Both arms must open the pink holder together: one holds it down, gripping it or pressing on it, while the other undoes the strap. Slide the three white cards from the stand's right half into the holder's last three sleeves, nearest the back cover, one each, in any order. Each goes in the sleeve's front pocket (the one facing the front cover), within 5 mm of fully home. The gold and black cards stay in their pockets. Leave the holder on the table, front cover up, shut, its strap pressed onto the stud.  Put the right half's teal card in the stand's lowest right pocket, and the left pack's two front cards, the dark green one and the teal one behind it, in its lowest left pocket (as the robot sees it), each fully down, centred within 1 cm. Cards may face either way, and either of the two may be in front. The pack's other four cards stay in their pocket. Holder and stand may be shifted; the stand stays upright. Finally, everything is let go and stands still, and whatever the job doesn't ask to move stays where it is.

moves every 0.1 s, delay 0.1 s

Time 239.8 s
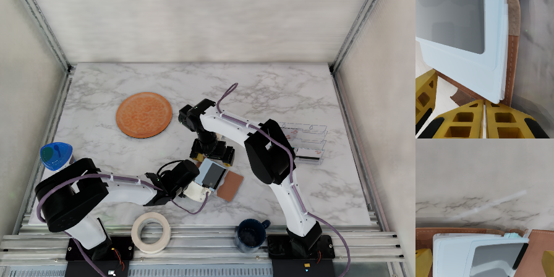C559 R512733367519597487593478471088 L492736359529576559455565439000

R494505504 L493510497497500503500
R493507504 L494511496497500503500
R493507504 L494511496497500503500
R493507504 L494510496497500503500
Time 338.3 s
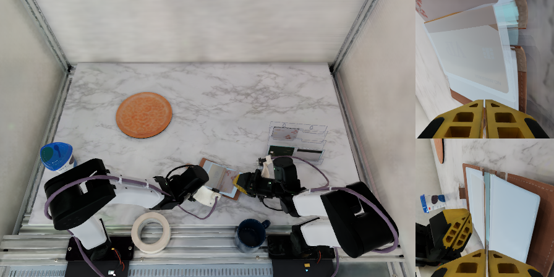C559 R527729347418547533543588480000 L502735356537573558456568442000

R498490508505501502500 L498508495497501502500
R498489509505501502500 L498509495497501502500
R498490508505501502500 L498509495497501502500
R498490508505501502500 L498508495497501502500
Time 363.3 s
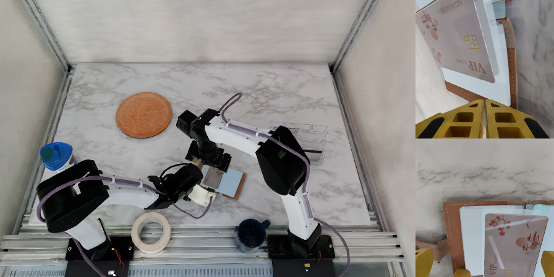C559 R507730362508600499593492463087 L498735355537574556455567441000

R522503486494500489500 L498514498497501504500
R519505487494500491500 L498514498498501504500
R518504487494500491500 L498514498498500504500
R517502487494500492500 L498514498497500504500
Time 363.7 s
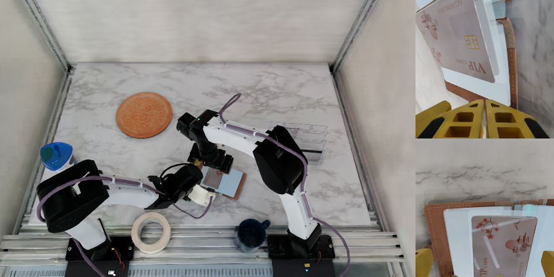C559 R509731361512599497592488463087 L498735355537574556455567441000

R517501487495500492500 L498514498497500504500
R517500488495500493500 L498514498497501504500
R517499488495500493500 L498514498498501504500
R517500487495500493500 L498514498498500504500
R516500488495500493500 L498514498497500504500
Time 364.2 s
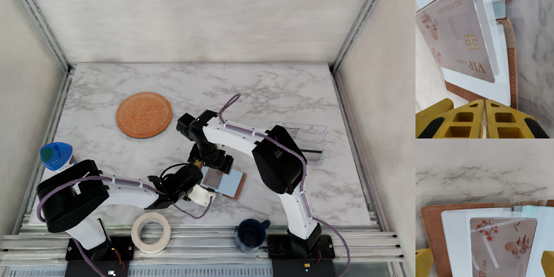C559 R509732361513599497592487463087 L498735356537574556455567441000

R515500489495500494500 L498514498497500504500
R511499492496500496500 L498514498497501504500
R507500494498500497500 L498514498498501504500
R503499498 L498514498498500504500
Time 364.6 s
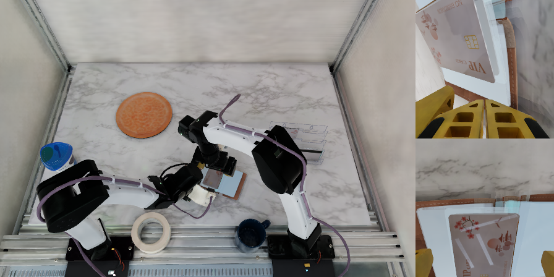C559 R513732359518598493591481463087 L498735356537574556455567441000

L498514498497500504500
L498514498497500504500
R499499501 L498514498497501504500
R498499501 L498514498498501504500
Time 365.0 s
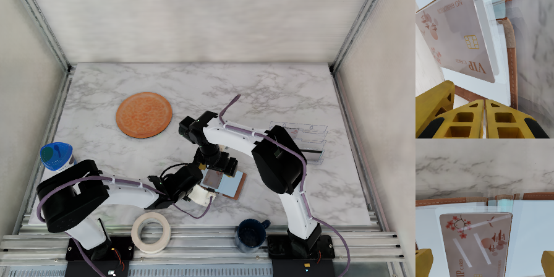C559 R513732358519598492591479464087 L498735356537574556455567441000

R498499501 L498514498498500504500
R499499501 L498514498497500504500
R498499501 L498514498497500504500
R498499501 L498514498497501504500
L498514498498501504500
L498514498497500504500
L498514498497500504500
L498514498497500504500
L498514498498500504500
L498514498498501504500
R498501501 L498514498498501504500
R498503502500500500500 L498514498497500504500
R498505502 L498514498497500504500
R498507503499500499500 L498514498497500504500
R498507503 L498514498498501504500
R498507503 L498514498498501504500
R498505502 L498514498497500504500
R498504503 L498514498497500504500
R499503502 L498514498497500504500
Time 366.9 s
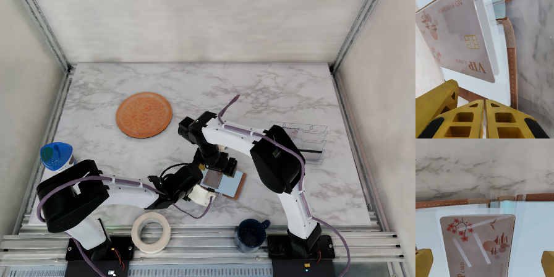C559 R513733358520598491591478464087 L498735356537574556455567441000

R499502501 L498514498498500504500
L498514498498501504500
L498514498498501504500
L498514498497501504500
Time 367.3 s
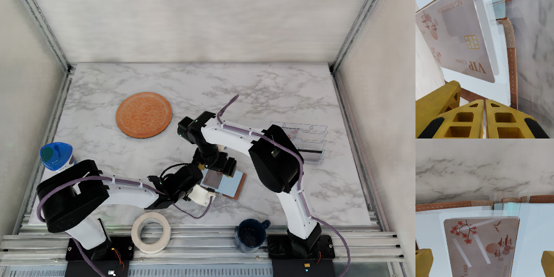C559 R513734359520598491591478464087 L498735356537574556455567441000

L498514498497500504500
R501503500499500500481 L498514498498500504500
R501504500499500500481 L498514498497500504500
R501503500499500500490 L498514498497500504500
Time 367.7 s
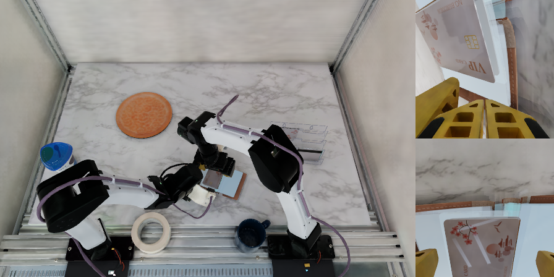C559 R513734359520598491591478464074 L498735356537574556455567441000

R501502500 L498514498497501504500
R501502500 L498514498498501504500
R501502500 L498514498498500504500
R501502500 L498514498497500504500
R501502500 L498514498497500504500
R500502500 L498514498497501504500
R500502499 L498514498498501504500
R500502499 L498514498498500504500
R500502499 L498514498497500504500
R500502499 L498514498497500504500
R500502499 L498514498497501504500
R500502499 L498514498498501504500
R500502499 L498514498497500504500
R500502499 L498514498497500504500
R500502499 L498514498497500504500
L498514498498501504500
R500502499 L498514498498501504500
L498514498497500504500
L498514498497500504500
L498514498497500504500
R500501499500500500490 L498514498497501504500
R500501500500500500490 L498514498498501504500
R502501499500500499494 L498514498497500504500
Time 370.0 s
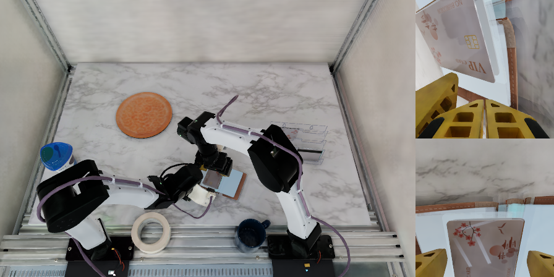C559 R512734359519598491591479464061 L498735356537574556455567441000

R504500498 L498514498497500504500
R504500497 L498514498497500504500
R504500498 L498514498498501504500
R504500498 L498514498498501504500
R505500498 L498514498497500504500
R504500498 L498514498497500504500
R505500498 L498514498497500504500
R505500498 L498514498498501504500
R505500498 L498514498498501504500
R504500498 L498514498497500504500
R504500498 L498514498497500504500
R505497498 L498514498497500504500
R505494497 L498514498498501504500
R506490497 L498514498498501504500
R506486497 L498514498497500504500
R508481496 L498514498497500504500
R510476495 L498514498497500504500
R514470493 L498514498498501504500
R517464492 L498514498498501504500
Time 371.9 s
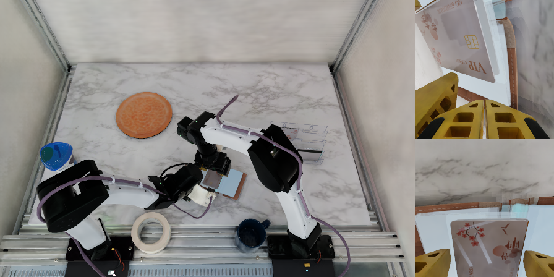C559 R512734359519598491591479464058 L498735356537574556455567441000

R523460490 L498514498497500504500
R530456488 L498514498497500504500
R537458485 L498514498497500504500
R540465484498501496500 L498514498497500504500
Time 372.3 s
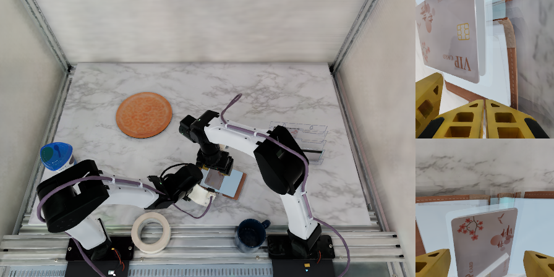C559 R514730358516598493592482464058 L498735356537574556455567441000

R540473484498501495500 L498514498498501504500
R534480486497500494500 L498514498498501504500
R534484487497500493500 L498514498497500504500
R535487486497500492500 L498514497497500504500
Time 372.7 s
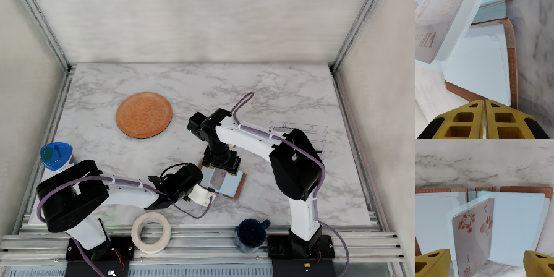C559 R518725356513599494592486464058 L498735356537574556455567441000

R537488485497501491500 L498514497497500504500
R539488485496501490500 L498514498498501504500
R541489484495501488500 L498514498498501504500
R543490483495501488500 L498514498497501504500
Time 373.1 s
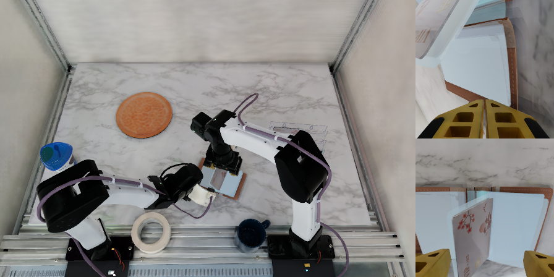C559 R518725356509599495593490464058 L498735356537574556455567441000

R544490483495501487500 L498514498497500504500
R543491483495501486500 L498514498497500504500
R542491483494501485500 L498514498497500504500
R541492484494502484500 L498514497497500504500
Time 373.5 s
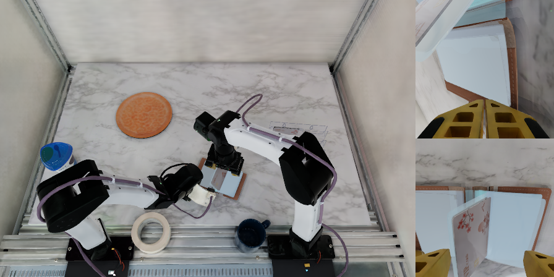C559 R519725356506600496593493464058 L498735356537574556455567441000

R541492484494502484500 L498514497497501504500
R541492484494502484500 L498514498497501505500
R541492484494502484500 L498514498498501504500
R541492484494502484500 L498514498497500504500
R541492484494502484500 L498514497497500504500
R539490484494502484500 L498514498497500504500
R537488485494502484500 L498514498497501504500
R537487485494502484500 L498514497497501504500
R538485485494502484500 L498514497497500504500
R540485484494502485500 L498514498497500504500
R542485484495502485500 L498514498497500504500
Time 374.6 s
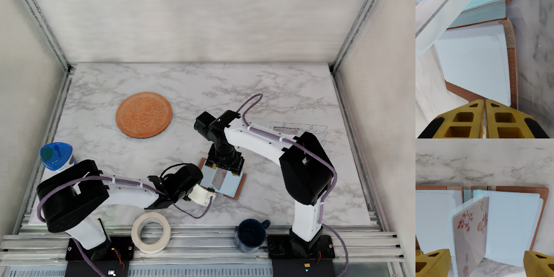C559 R519724356507600496593492464058 L498735356537574556455567441000

R541486484495501485500 L498514498498501504500
R541486484495502485500 L498514497498501504500
R540487484495502485500 L498514498497500504500
R539487484495502485500 L498514498497500504500
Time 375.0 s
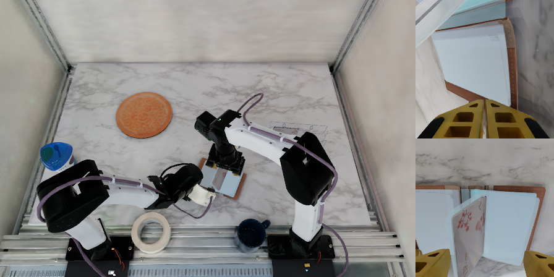C559 R520724355507600495593492465058 L498735356537574556455567441000

R539487484495502485500 L498514498497500504500
R539487485495502485500 L498514498497501504500
R539487485495502485500 L498514498498501504500
R539487484495502485500 L498514498497500504500
R537490485498502492500 L498514497497500504500
R535492486501502499500 L498514498497500504500
R531495488503502506500 L498514498498501504500
R525499490504502510500 L498514498498501504500
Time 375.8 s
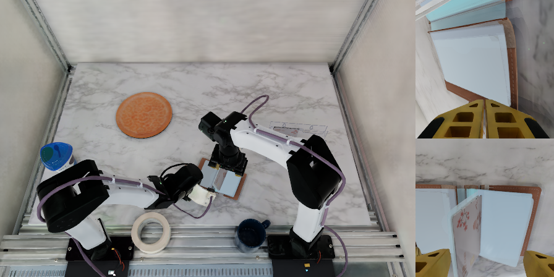C559 R522723354503600498593497464058 L498735356537574556455567441000

R518503493505501511505 L498514498497500504500
R513505495505500512505 L498514497497500504500
R514505495503500507506 L498514497497500504500
R515504495 L498514498498501504500
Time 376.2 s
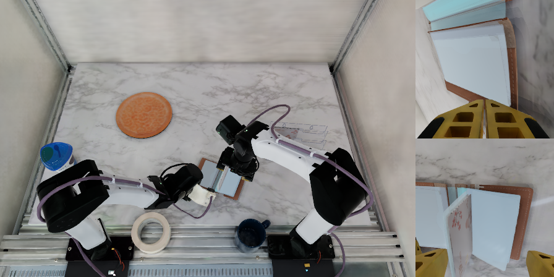C559 R526723353488599504592513463064 L498735356537574556455567441000

R517504494 L498514498498501504500
R519504493499501497500 L498514497497500504500
R521504492499501495500 L498514497497500504500
R524505491499501494500 L498514498497500504500
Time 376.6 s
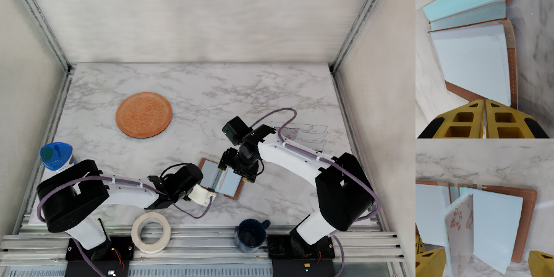C559 R526724353482598506591519464066 L498735356537574556455567441000

R525505490498502493500 L498514497497501504500
R525505490498502492500 L498514497498501504500
R524504490498502491500 L498514498497501504500
R524504491498502491500 L498514498497500504500
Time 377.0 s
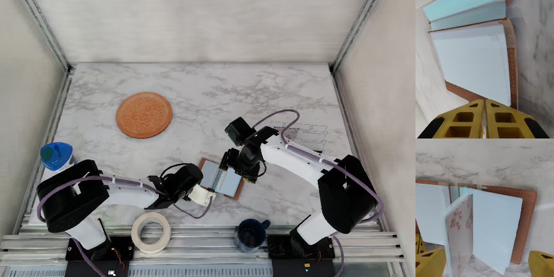C559 R527724353479598506591522465066 L498735356537574556455567441000

R524504491497502491500 L498514497497500504500
R523504490497502491500 L498514497497500504500
R523504490497502491500 L498514498497501504500
R523504490497503491500 L498514497497501504500
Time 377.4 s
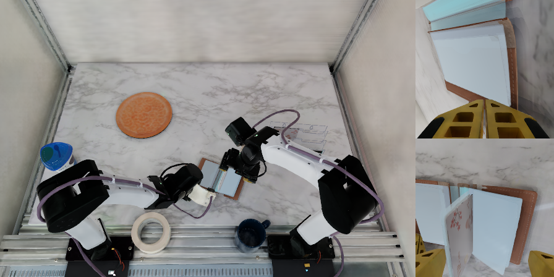C559 R527724353479598506591522465066 L498735356537574556455567441000

R523504490497503491500 L498514497497501504500
R525502490497503491507 L498514497497500504500
R526500489497503491507 L498514497497500504500
R529500488498502491506 L498514498497500504500
R530500488498502491500 L498514498497501504500
R531501487498502491500 L498514498498501504500
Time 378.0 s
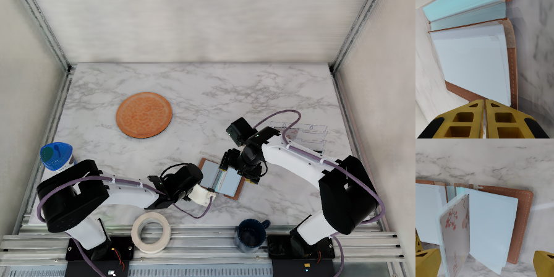C559 R528724352480598506591521465075 L498735356537574556455567441000

R530501488498503491500 L498514497497500504500
R530501488498503491500 L498514497497500504500
R529502488498502492500 L498514498497500504500
R527502489498502492500 L498514498498501504500
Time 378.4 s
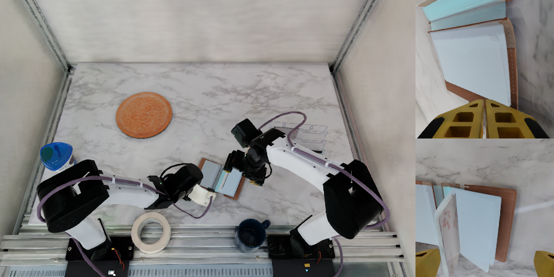C559 R532724351481598506591520464075 L498735356537574556455567441000

R521501491499501493500 L498514498498501504500
R515499494500501494500 L498514498497500504500
R508494500502500497500 L498514497497500504500
R503489505504500499500 L498514497497500504500
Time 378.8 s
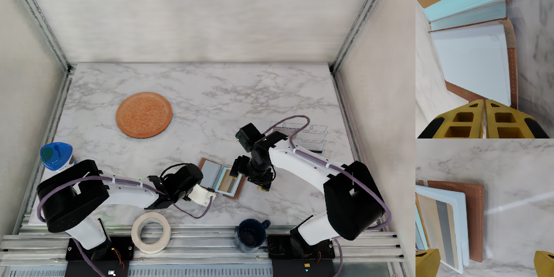C559 R537727347487599501592512462075 L498735356537574556455567441000

R502489505504500500500 L498514498497501504500
R501489505504500500500 L498514498497501504500
R500489506504500501500 L498514497497501504500
R498489506504500502500 L498514497497500504500
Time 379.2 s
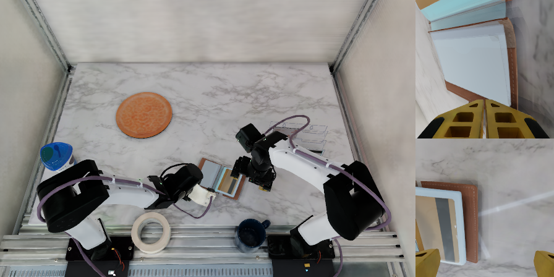C559 R539728346489599501592510463075 L498735356537574556455567441000

R497490506504501502500 L498514497497500504500
R497493506503501502500 L498514497497500504500
R499497503 L498514498497501504500
L498514498498501504500
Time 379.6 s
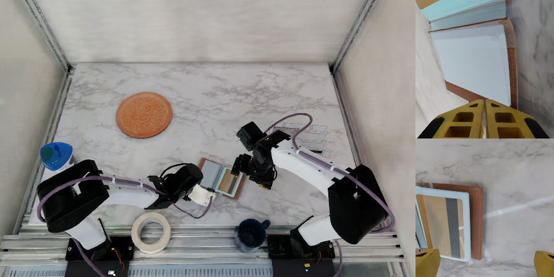C559 R538725348488599504592513463075 L498735356537574556455567441000

L498514497497501504500
L498514497497500504500
L498514498497500504500
R508485504500500500484 L498514498497500504500
R516470507500500500484 L498514497497501504500
R527466511501498500477 L498514497497501504500
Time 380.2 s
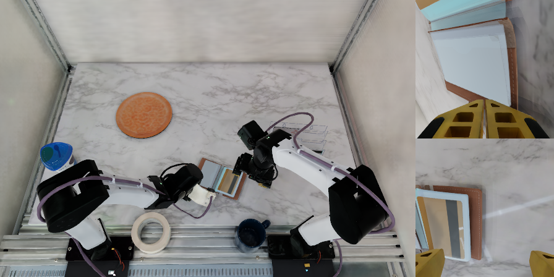C559 R539723349488599505592513462064 L498735356537574556455567441000

R534471509500495498485 L498514497497500504500
R530486501497493497492 L498514497497500504500
R531495501497491495489 L498514498497500504500
R533500505498489495489 L498514498497501504500
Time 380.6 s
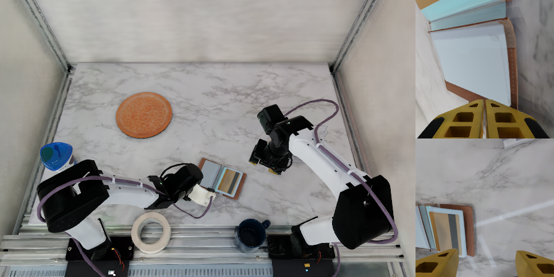C559 R549713355488599508591514461043 L498735356537574556455567441000

R537501510500489495494 L498514497497501504500
R539501514501488495489 L498514497497501504500
R538502515501487494490 L498514497497500504500
R537503515501487494495 L498514497497500504500
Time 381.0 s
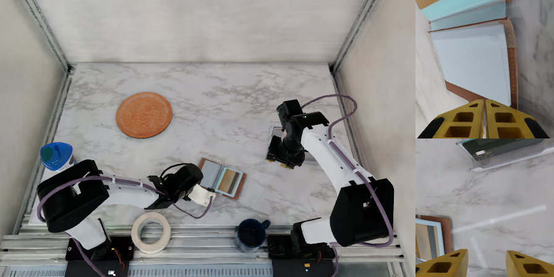C559 R561712358491599509593511465027 L498735356537574556455567441000

R537505516500487494489 L498514498497500504500
R539506517499487494489 L498514497497501504500
R538506518500487495495 L498514497497501504500
R538506519500487495493 L498514498497501504500
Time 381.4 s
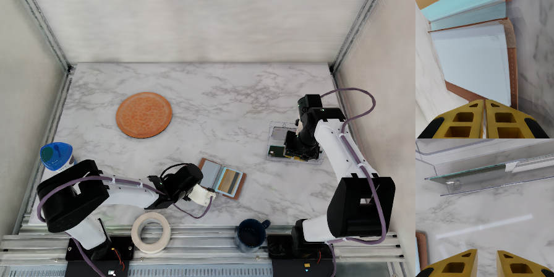C559 R575711363496599511596507472014 L498735356537574556455567441000

R537506519501486495493 L498514497497500504500
R535506521502487495500 L498514497497500504500
R524506517502489496500 L498514497497500504500
R518510518501491497495 L498514497497501504500
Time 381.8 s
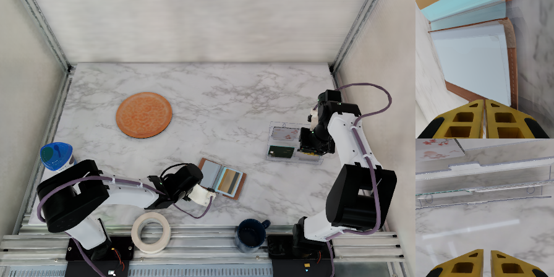C559 R587712366499599511598503479005 L498735356537574556455567441000

R515513519501492498495 L498514498497501504500
R516515521501494498500 L498514498497501504500
R513514518502495498500 L498514497497500504500
R509513517502496499500 L498514497497500504500
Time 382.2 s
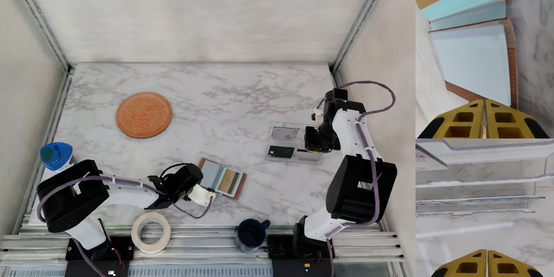C559 R592714369501599511599501484000 L498735356537574556455567441000

R506513516502496499500 L498514498497500504500
R505515515501497500500 L498514498497501504500
R504515515 L498514497497501504500
R504515514 L498514497497500504500
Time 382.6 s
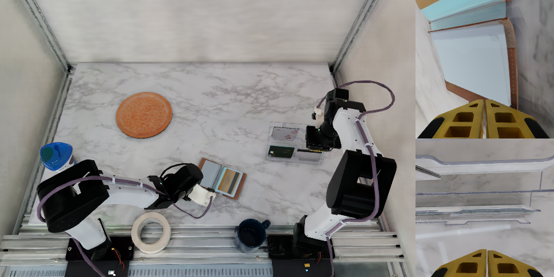C559 R593716371501599511599501486000 L498735356537574556455567441000

R503515514 L498514497497500504500
R503514513 L498514497497500504500
R502512512 L498514497497501504500
R501511509 L498514498497501504500
